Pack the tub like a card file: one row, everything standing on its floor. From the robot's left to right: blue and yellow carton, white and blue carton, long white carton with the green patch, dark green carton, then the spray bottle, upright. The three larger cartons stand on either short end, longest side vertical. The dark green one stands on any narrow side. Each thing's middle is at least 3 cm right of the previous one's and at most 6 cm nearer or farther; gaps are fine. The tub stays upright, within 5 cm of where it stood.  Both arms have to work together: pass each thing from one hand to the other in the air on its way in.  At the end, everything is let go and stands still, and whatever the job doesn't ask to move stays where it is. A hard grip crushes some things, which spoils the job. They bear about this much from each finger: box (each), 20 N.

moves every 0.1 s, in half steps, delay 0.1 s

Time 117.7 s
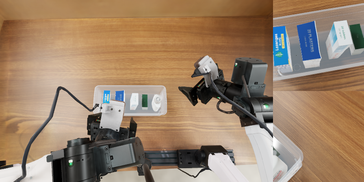C572 R547636306450568554573500568095 L485634272511574566598502482095

done
